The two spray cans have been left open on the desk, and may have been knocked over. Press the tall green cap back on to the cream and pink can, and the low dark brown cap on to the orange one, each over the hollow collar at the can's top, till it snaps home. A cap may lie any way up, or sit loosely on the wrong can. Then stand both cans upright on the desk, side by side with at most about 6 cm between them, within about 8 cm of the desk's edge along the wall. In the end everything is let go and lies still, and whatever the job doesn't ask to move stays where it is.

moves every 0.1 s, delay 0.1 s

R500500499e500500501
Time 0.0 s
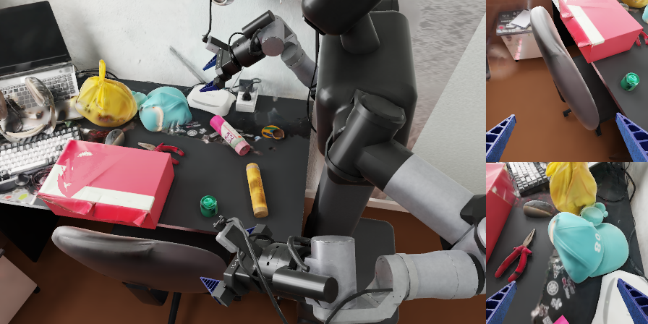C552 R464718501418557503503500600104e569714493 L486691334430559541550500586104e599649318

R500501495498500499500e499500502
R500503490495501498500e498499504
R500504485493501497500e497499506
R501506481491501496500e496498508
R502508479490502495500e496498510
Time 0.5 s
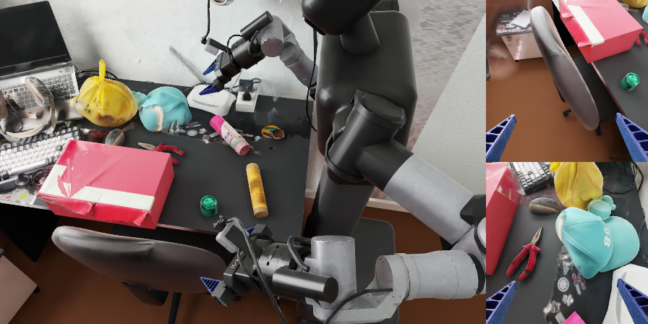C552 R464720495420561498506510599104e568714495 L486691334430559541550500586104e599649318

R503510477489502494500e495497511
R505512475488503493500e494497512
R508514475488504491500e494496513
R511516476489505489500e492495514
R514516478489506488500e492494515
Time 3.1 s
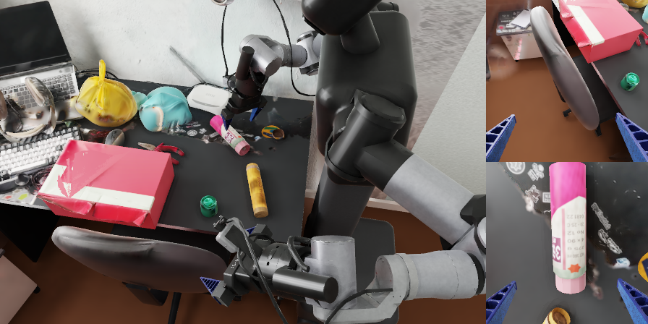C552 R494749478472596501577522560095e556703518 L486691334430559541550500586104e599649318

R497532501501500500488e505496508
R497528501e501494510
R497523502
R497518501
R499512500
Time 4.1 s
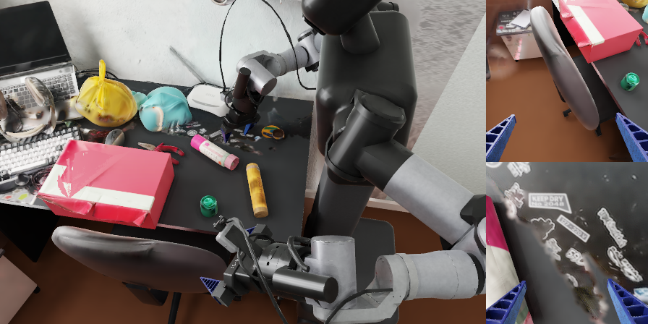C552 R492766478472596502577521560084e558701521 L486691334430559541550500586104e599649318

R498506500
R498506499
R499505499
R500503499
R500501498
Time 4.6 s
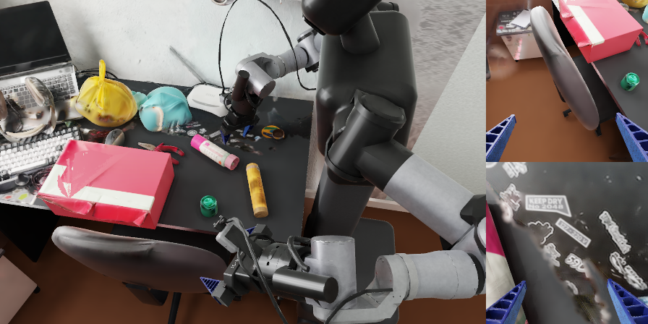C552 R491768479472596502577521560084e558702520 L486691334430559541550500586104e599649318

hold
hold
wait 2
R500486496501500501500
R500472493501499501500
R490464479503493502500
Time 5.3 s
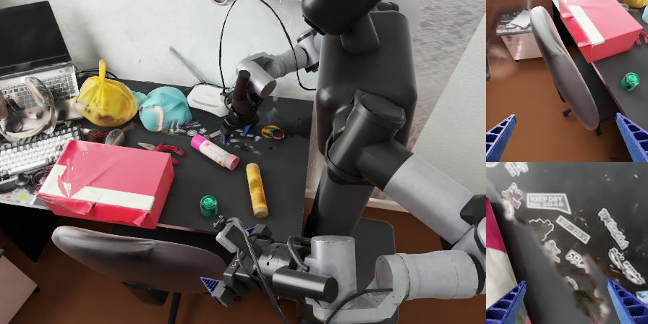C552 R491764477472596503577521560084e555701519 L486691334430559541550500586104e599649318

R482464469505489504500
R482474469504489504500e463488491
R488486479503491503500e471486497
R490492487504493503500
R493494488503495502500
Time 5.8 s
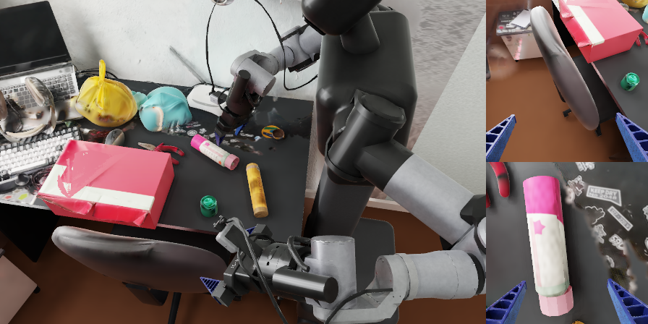C552 R484752465466594505565520573084e542697516 L486691334430559541550500586104e599649318

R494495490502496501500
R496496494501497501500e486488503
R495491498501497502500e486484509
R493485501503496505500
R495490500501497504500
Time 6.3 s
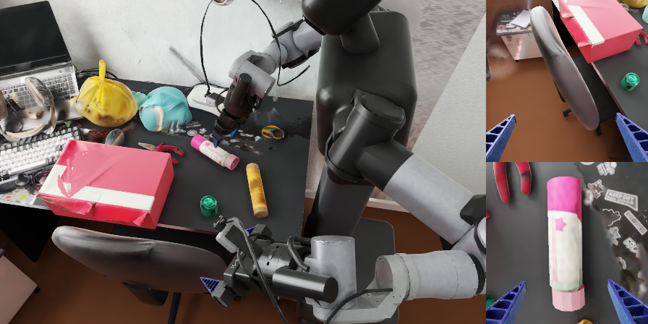C552 R481748461462592505559521578084e536693516 L486691334430559541550500586104e599649318

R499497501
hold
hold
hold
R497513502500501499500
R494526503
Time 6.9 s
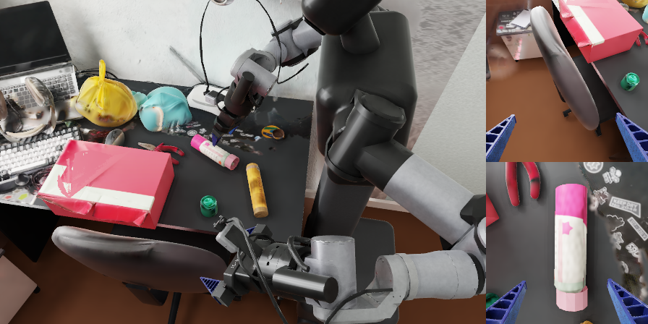C552 R481748462460592504558522578084e536693516 L486691334430559541550500586104e599649318

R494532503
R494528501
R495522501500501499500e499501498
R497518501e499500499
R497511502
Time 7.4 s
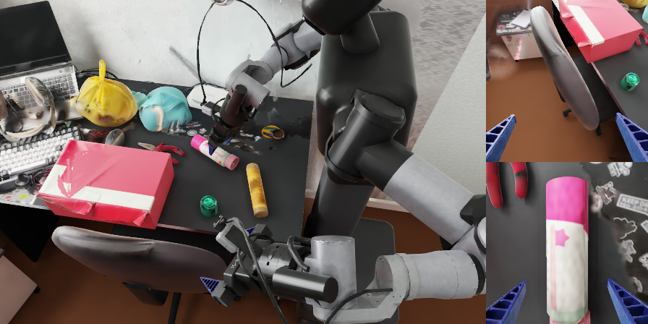C552 R477762462462592504560521577084e538695515 L486691334430559541550500586104e599649318

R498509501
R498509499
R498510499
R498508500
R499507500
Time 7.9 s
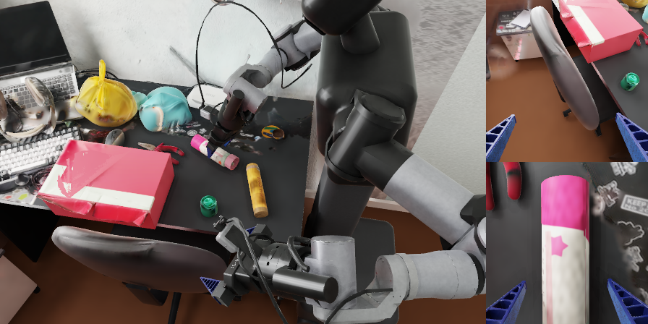C552 R476766463462592505560521577084e538695514 L486691334430559541550500586104e599649318

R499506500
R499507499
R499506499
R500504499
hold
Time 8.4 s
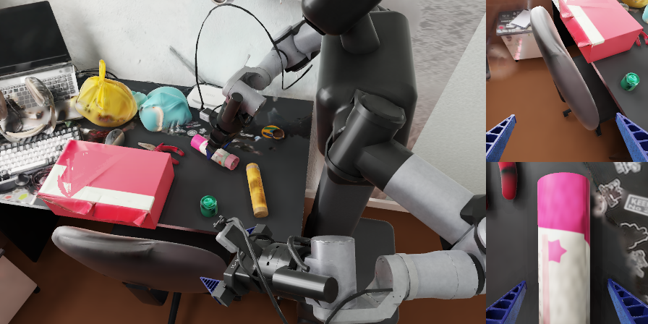C552 R475768463462592505560521577084e538696514 L486691334430559541550500586104e599649318

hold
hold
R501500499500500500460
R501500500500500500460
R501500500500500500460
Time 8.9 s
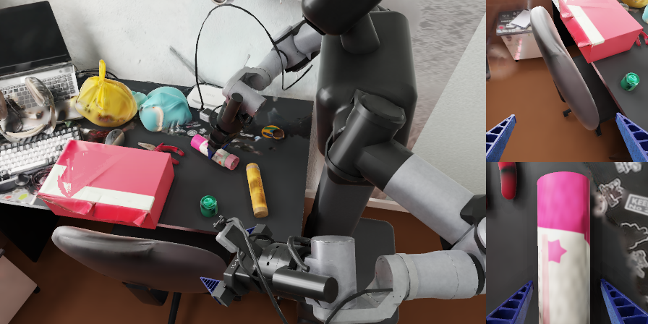C552 R475768463462592505560521577060e538696513 L486691334430559541550500586104e599649318

R500500500500500500460
R500500500500500500460
R500500500500500500460
R500500500500500500460
R500494500
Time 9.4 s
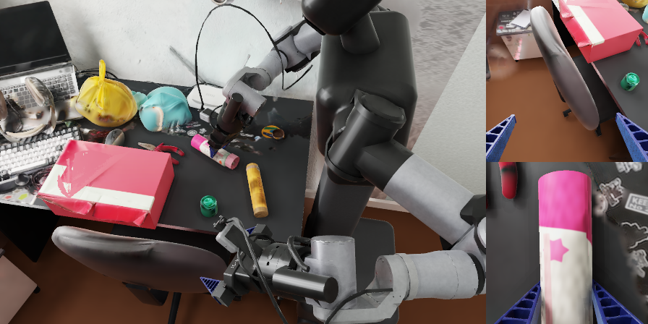C552 R475768463462592505560521577049e538696514 L486691334430559541550500586104e599649318

R500488500
R498483501
R496481501
R497488500
R497494500
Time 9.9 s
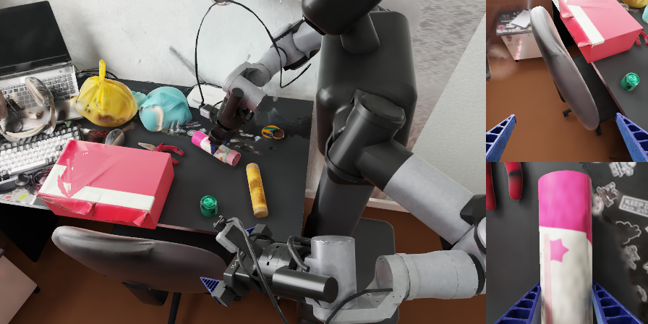C552 R476763463462593505560520578049e537694514 L486691334430559541550500586104e599649318

R498498501
R498498501
R498498501
R498498501
R498498501
R498499500
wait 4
R496490499497502501490
R492479498495504502490
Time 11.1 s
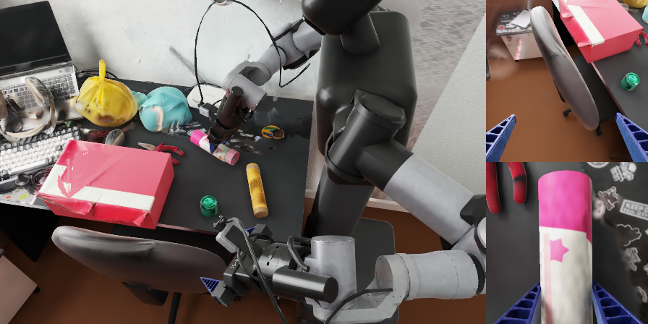C552 R475761462461592504560522576049e537694515 L486691334430559541550500586104e599649318

R492478495491508503490
R493483490488511505490
R497488489486512505490
R498489489486512505490
R499491491486512505490
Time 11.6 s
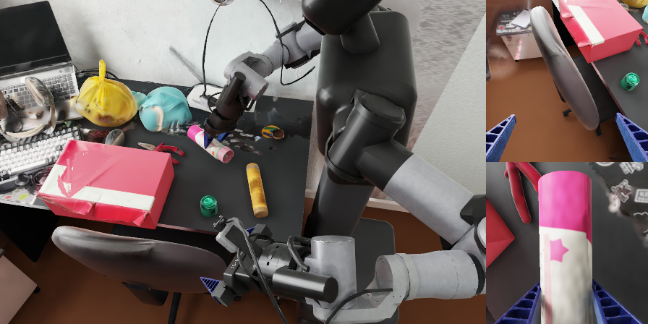C552 R472752458454588493571542557049e542696517 L486691334430559541550500586104e599649318

R500492490485512505490
R501493492485512504490
R501493493485511504490
R502494494485511505490
R504495496486511504490
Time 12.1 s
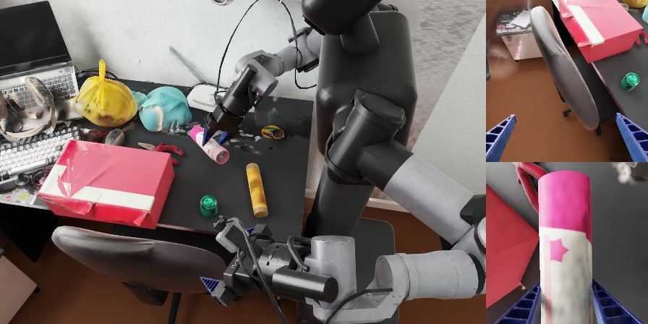C552 R471748454444580481576560527049e554701518 L486691334430559541550500586104e599649318

R505495496486512504490
R504494496485512504490
R507495496484511504490
R506495499485512504490
R508495500485512503490
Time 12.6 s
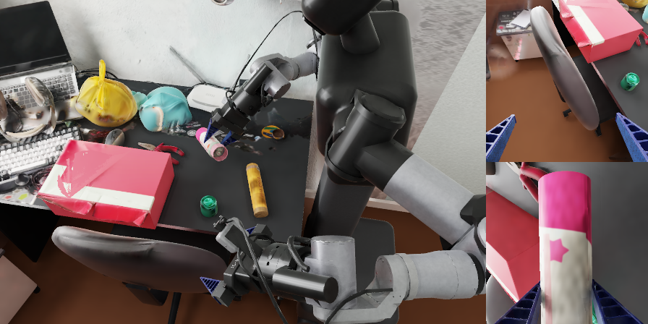C552 R473746454434571475574567497049e568705517 L486691334430559541550500586104e599649318

R508495500485512504490
R509496503485512504490
R511496503485512503490
R511495506486513503490
R511495507485513503490
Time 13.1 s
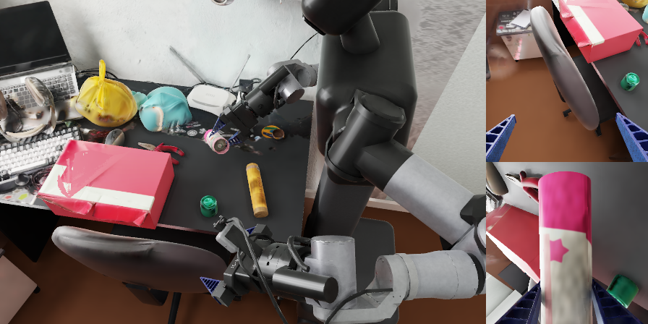C552 R477743456423559474564566460049e589707510 L486691334430559541550500586104e599649318

R513496510485513503490
R514496512486513503490
R515496514486513503490
R516496516487514503490
R518497520487514503490
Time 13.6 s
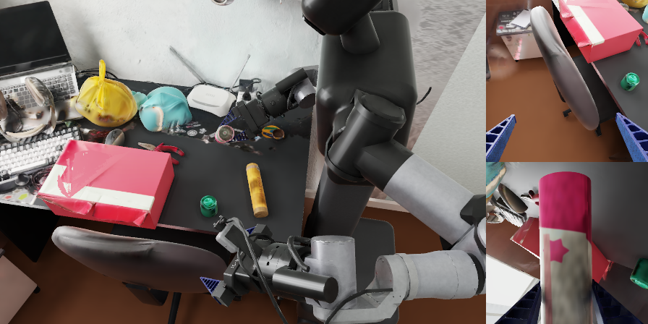C552 R484741463415548481547555431049e608704500 L486691334430559541550500586104e599649318

R520497522487515503490
R522498527488515503490
R523498528488514503490
R515499519493509502490
R515500519494508502490
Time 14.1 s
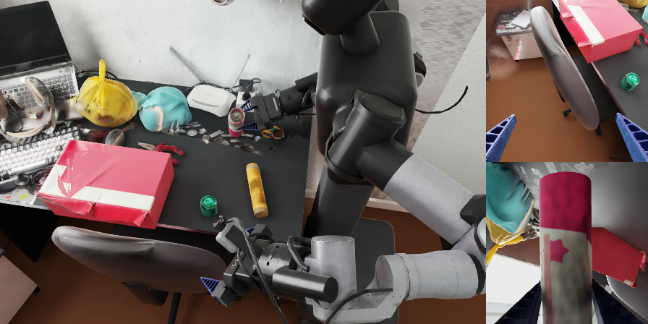C552 R493740474409541492527542414049e622696490 L486691334430559541550500586104e599649318

R518497525492511503490
R520500526493511502490
R519499526494510502490
R520500529494510503490
R521500531494510503490
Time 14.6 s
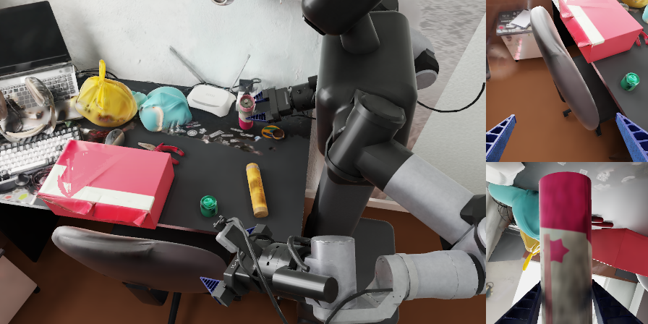C552 R501739487407537503510533406049e629689486 L486691334430559541550500586104e599649318

R514501519496506501490
R513501519496506501490
R517500526495508503490
R521501532495509503490
R514501520497505502490
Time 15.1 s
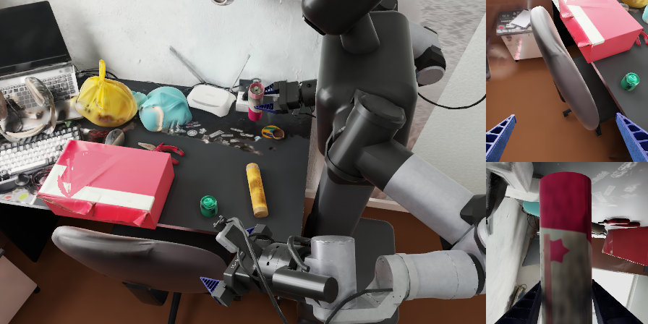C552 R510739502407533514493523403049e633683486 L486691334430559541550500586104e599649318

R513501520496505502490
R516501527494507503490
R520503532495509503490
R513502520497506502490
R513502520496506502490
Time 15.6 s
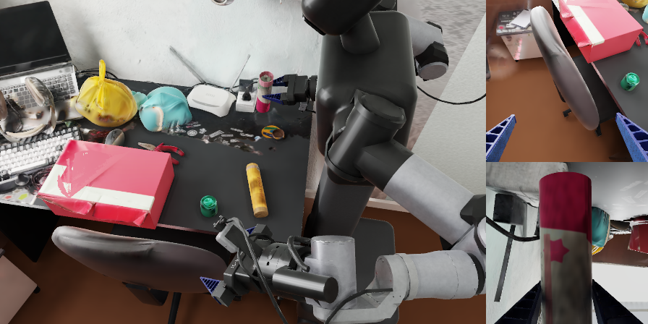C552 R517741514408531522482515403049e635680488 L486691334430559541550500586104e599649318

R516502527493507503490
R518505529494508503490
R512503519496505502490
R509504515496504502490
R508505515496505502490
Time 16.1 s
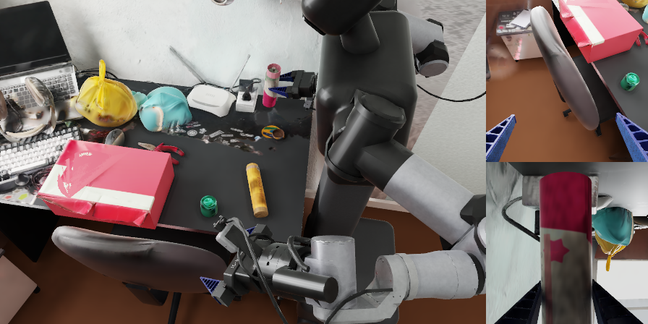C552 R524742525409530529471504404049e635679490 L486691334430559541550500586104e599649318

R507506514497505502490
R505503510497503502490
R503505505
R501506502
R500506500
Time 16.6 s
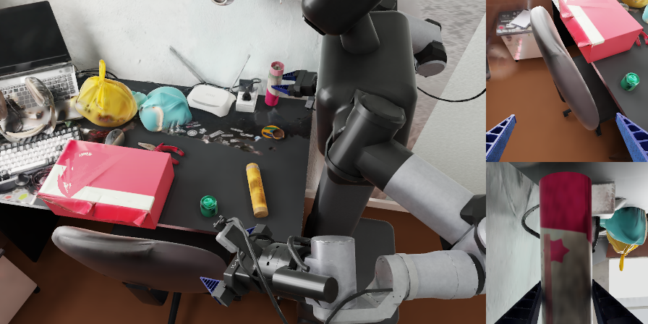C552 R526746529410530532466500406049e634680491 L486691334430559541550500586104e599649318

R500505499
R500503499
R499503499
R499504499
R500504499
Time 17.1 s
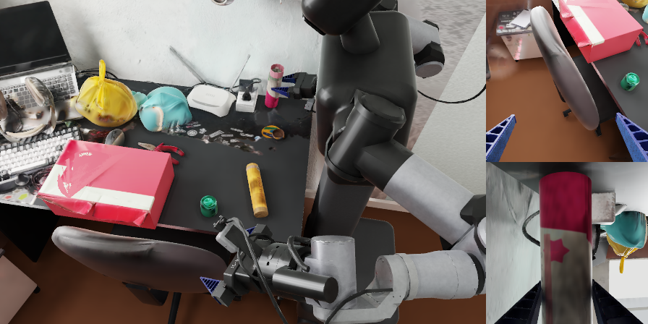C552 R526748529410530532467500406049e634682492 L486691334430559541550500586104e599649318

hold
hold
hold
hold
hold
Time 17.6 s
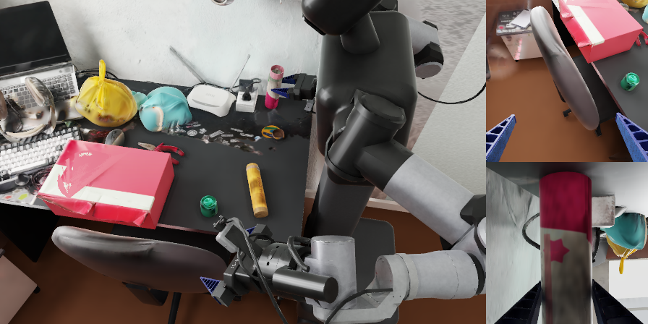C552 R526749529410529532467500406049e633683492 L486691334430559541550500586104e599649318

hold
hold
R500500500500500500529
R500500500500500500529
R500500500500500500525
R500501500500500500506
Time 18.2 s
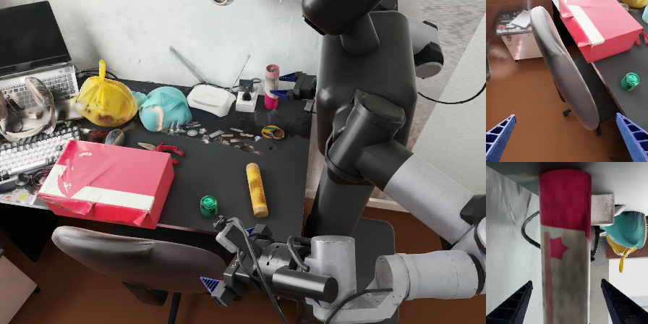C552 R526748529410529532467500406074e633682492 L486691334430559541550500586104e599649318

hold
hold
hold
R503487499
R506474498
R509460498
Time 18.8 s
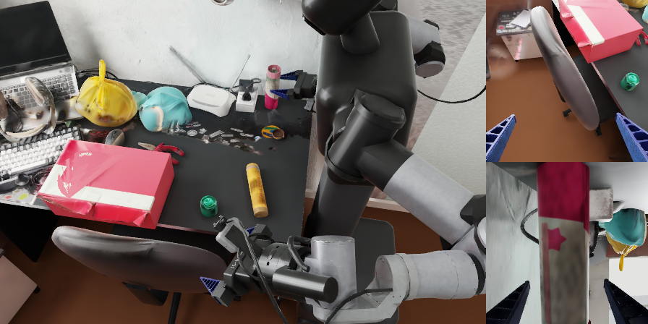C552 R527743528410529532466499406077e635678491 L486691334430559541550500586104e599649318

R510452497
R510450496501500500508
R510452496501500500508
R509462497500500499505
R507469498
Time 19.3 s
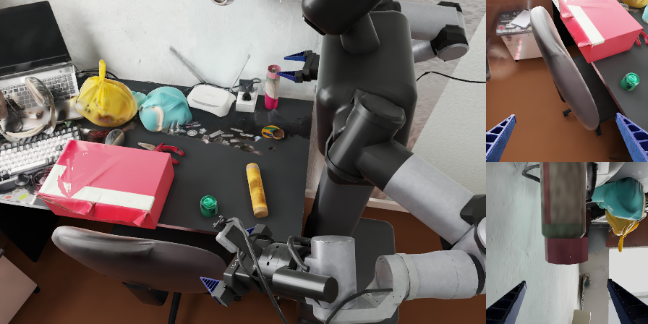C552 R532722527410529533466500406084e642662487 L486691334430559541550500586104e599649318

R503484499
R501495499
hold
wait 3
R498501498501499500500e500502502
R493504494504496500500e499508504
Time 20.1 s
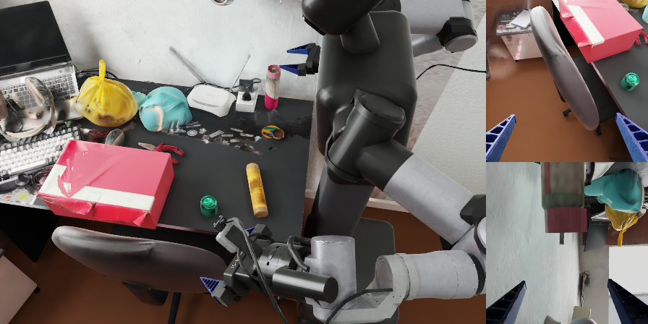C552 R533716526410529532466500406084e643655487 L486691334430559541550500586104e599649318

R486507486507493500500e497515506
R480510478510490500500e495521509
R473513470513486500500e493527512
R468515463517483500500e490532515
R464515455521481501500e486536517
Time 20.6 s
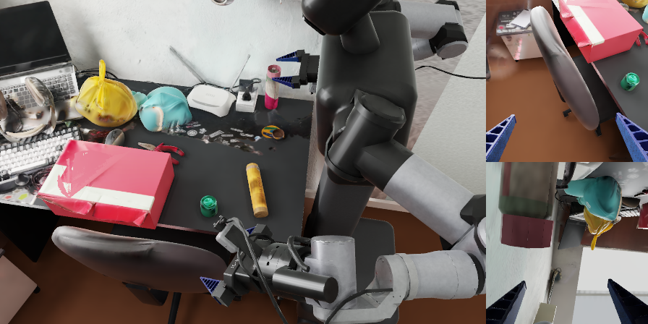C552 R523721516405525520484519403084e641665491 L486691334430559541550500586104e599649318

R461515447524478503500e481539519
R459515440527476505500e476542520
R460514434531475507500e470542521
R462512429534474510500e465541522
R465511426537473513500e460539522
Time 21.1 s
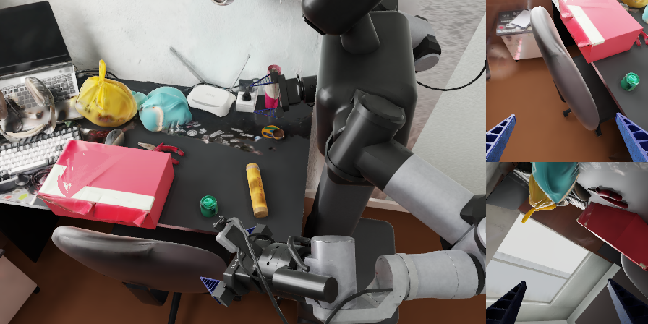C552 R502729481402512485519571432084e626686502 L486691334430559541550500586104e599649318

R469512426540472516500e455536522
R474512427542472519500e451532521
R479513430542473522500e448527520
R484514435542474525500e446522518
R487517442542475528500e445517516
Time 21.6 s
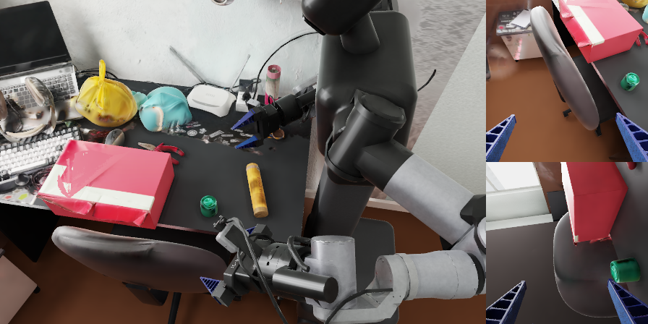C552 R490735444417505445499599511084e602702511 L486691334430559541550500586104e599649318

R488518451541476529500e445512514
R489520460540477530500e447507512
R489520468538478531500e449503511
R489520476534480530500e453499509
R488518484531482528500e457496507
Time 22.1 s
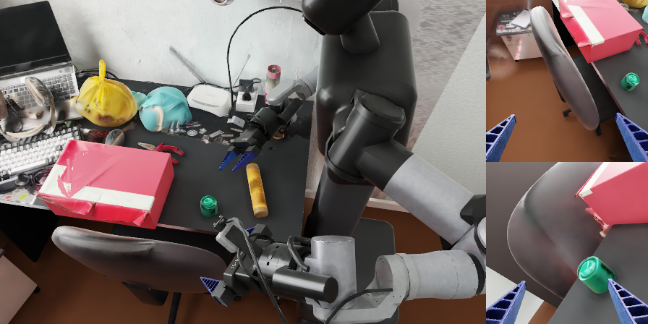C552 R485745425440513421437553556084e577706517 L486691334430559541550500586104e599649318

R488517490528484525500e463494506
R488513494523487522500e468494504
R489510497518490518500e475494503
R492508499513492513500e482495502
R495505500508495507500e489497501
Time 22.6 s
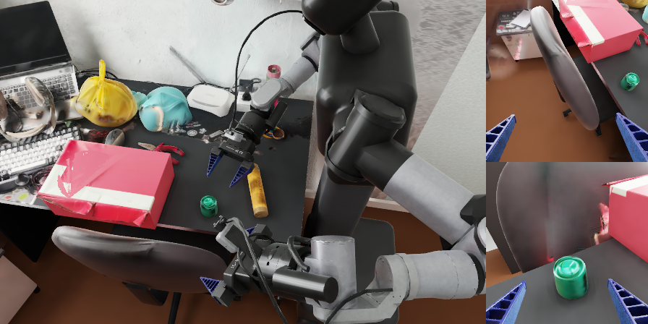C552 R480751421451525416414504551084e562703519 L486691334430559541550500586104e599649318

R498503500503498503500e496499500
hold
hold
hold
hold
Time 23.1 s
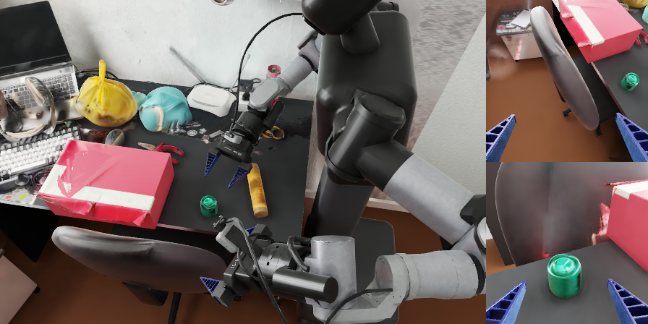C552 R479752422452526416413500550084e560704517 L486691334430559541550500586104e599649318

R495508490
R490517481
R488520479
R489518484
R490515487
R492512490
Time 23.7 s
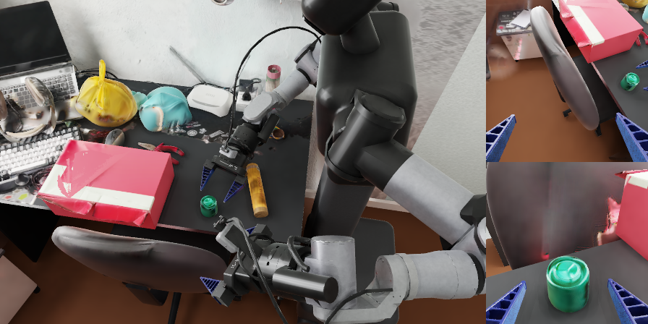C552 R475761412452526416413500549084e557708507 L486691334430559541550500586104e599649318

R494508494
R495506496
R495506495
R496505495
R496504497
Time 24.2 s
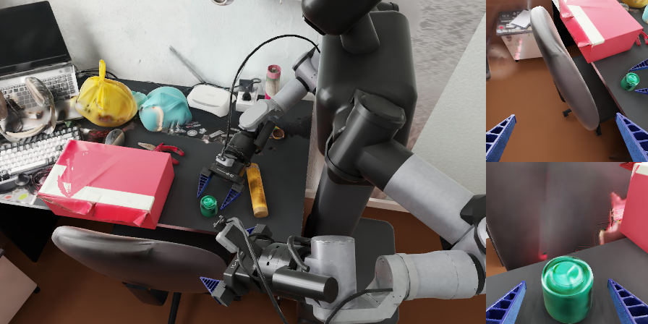C552 R473764409452526416413500549084e556710500 L486691334430559541550500586104e599649318

R496504497
R497504497
R497504497
R497503498
R498501499
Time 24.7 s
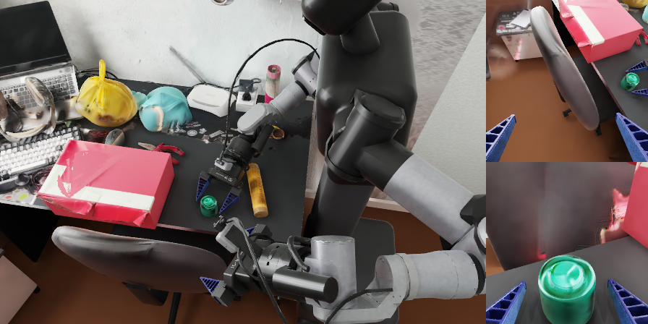C552 R472767407452526416413500549084e555711497 L486691334430559541550500586104e599649318

hold
hold
hold
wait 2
R499500500500500500460
R499500500500500500460
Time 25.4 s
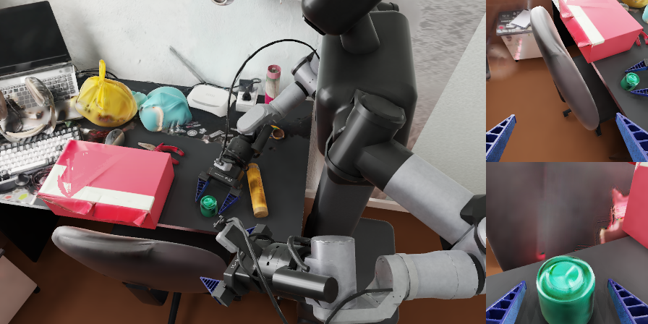C552 R471767407452526416413500549078e555711496 L486691334430559541550500586104e599649318

R500500500500500500460
R500500500500500500460
R500500500500500500460
R500500500500500500460
R500486500
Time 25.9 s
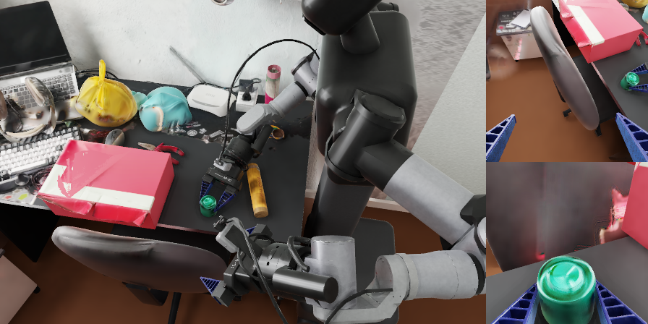C552 R471767407452526416413500550054e554710498 L486691334430559541550500586104e599649318

R500472500
R500465499
R502465497
R502480498
R502493498
